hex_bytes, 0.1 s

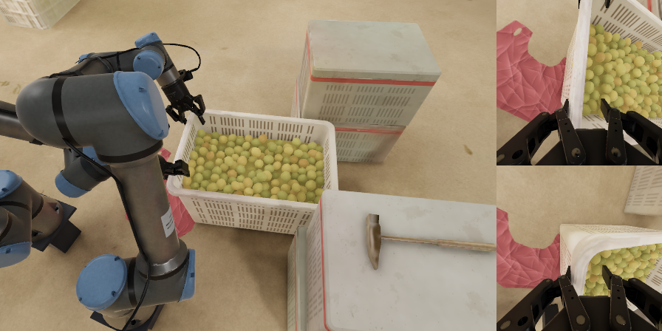R -188 792 737, 38 88 -28, 92 -40 0, 56. L -216 787 513, 37 87 33, 92 -39 0, 57. Camera 1073, 0 82 57, 100 0 0

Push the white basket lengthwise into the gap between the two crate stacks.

80A7B880A80A7FB8005B38037ED8038138018045BB
